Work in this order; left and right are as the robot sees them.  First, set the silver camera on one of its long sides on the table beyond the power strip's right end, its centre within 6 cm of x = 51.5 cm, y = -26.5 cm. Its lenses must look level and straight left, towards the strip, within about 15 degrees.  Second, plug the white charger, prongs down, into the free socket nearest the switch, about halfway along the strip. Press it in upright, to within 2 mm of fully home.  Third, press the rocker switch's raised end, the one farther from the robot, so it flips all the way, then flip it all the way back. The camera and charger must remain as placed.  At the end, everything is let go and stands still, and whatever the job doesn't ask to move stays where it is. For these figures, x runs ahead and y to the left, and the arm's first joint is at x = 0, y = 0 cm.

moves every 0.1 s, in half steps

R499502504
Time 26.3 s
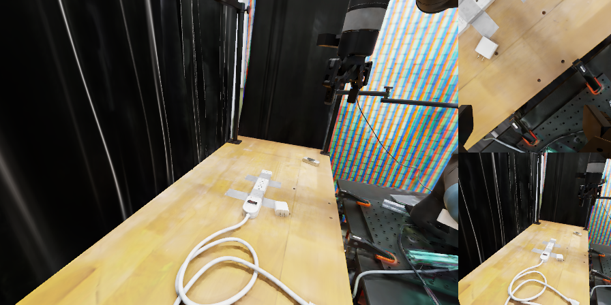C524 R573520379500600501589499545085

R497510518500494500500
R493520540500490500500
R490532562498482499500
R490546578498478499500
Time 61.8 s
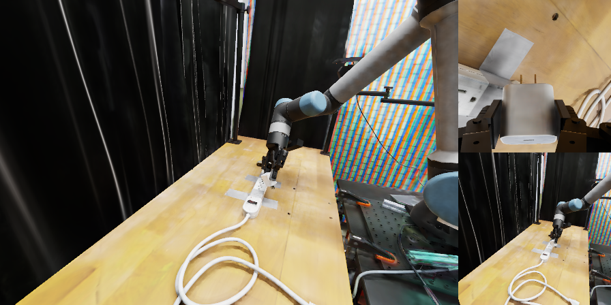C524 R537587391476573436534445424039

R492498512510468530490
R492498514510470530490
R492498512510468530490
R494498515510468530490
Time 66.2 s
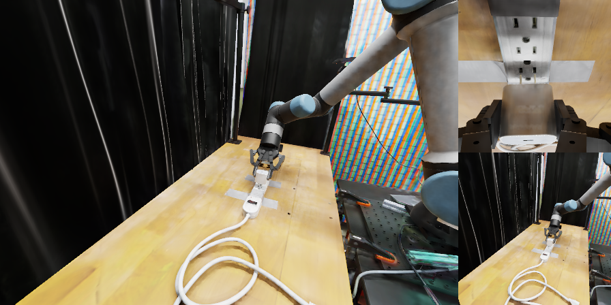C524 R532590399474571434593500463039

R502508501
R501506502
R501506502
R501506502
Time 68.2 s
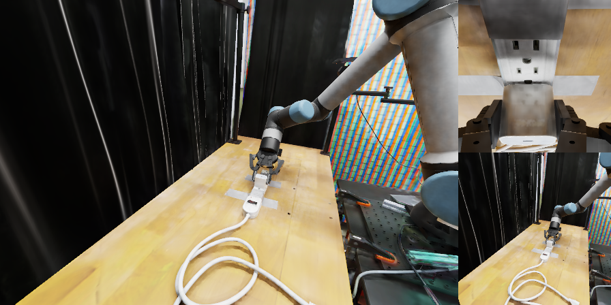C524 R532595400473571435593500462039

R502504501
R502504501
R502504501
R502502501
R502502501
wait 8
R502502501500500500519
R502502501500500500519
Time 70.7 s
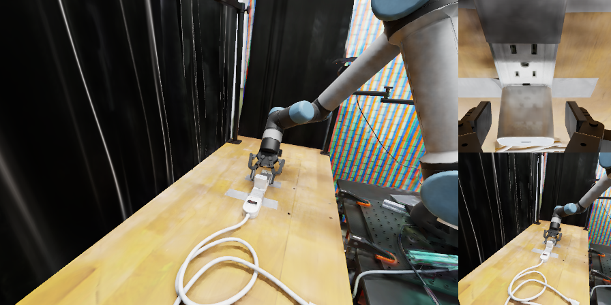C524 R532595400474571434593500462058

R500476500
R499474502
R499470504
R499468504
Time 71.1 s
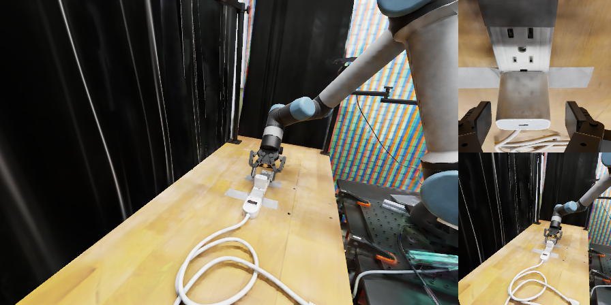C524 R533592399474570434593499462058

R497460503
R497462503
R494462505
R496474505
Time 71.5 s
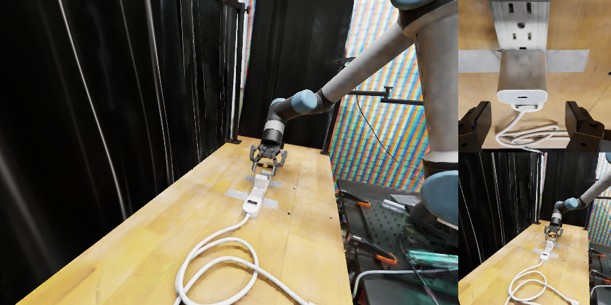C524 R533587399474570434593499462058

R494474500
R494472492
R493464488
R495464488
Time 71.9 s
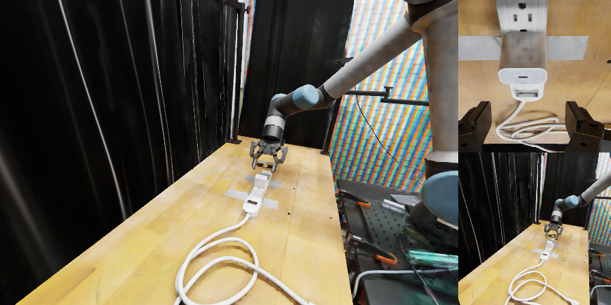C524 R532582398474571434593500462058

R495470490
R496480493
R497490497
R498496501
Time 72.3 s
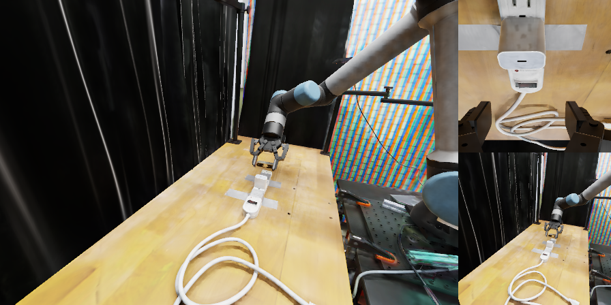C524 R532579397474571434593500462058

R498496501
R498496501
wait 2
R495506490
R485526460505500497500
R475552422507500496500
R474570390510500495500
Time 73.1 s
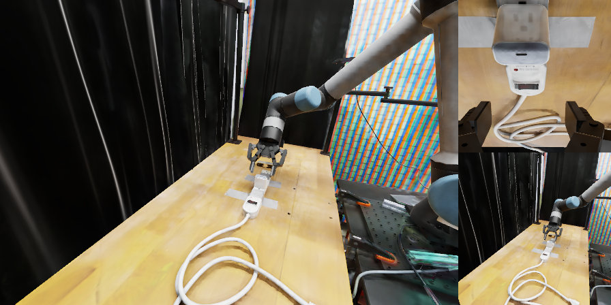C524 R529584388474573437593500462058

R479572379510500495500
R487562388507500496500
R494542419
R502522459
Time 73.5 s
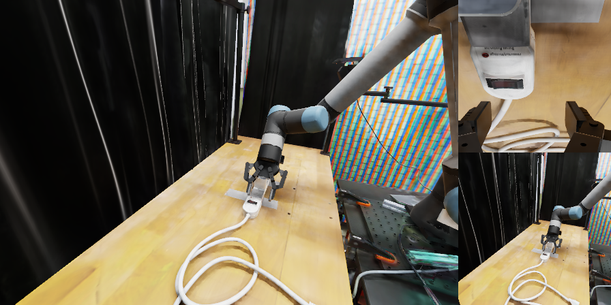C524 R526593371475576440593501462058

R504510487
R503508497
R503506497
R503506497
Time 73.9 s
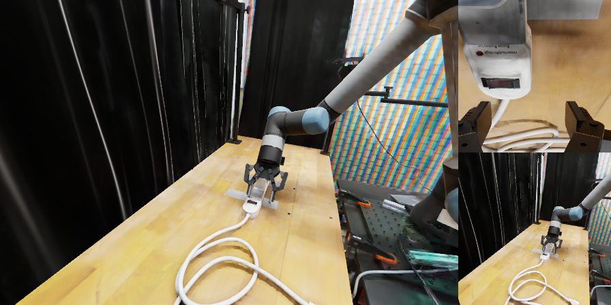C524 R526593370476576440593500462058

R502504499
hold
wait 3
R500504500
R500506500
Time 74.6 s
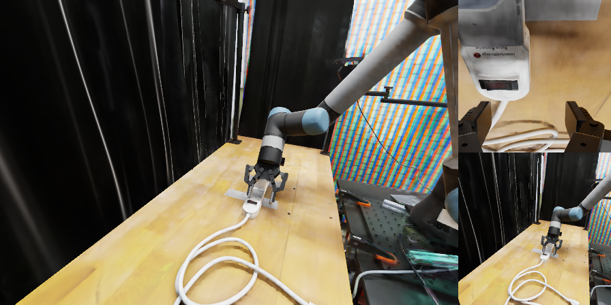C524 R526594370476576440593500462058

R500508500
R500508500
R500508500
R500504500
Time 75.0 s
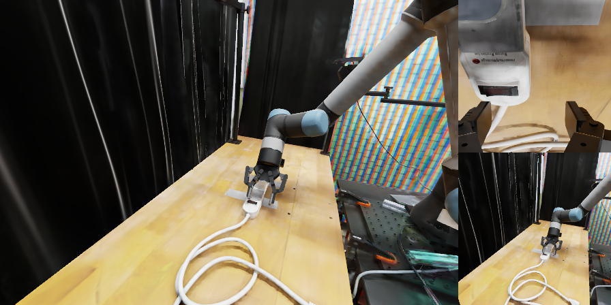C524 R526595370476576440593500462058

R502504501
R500504500
R500506500
R500506500
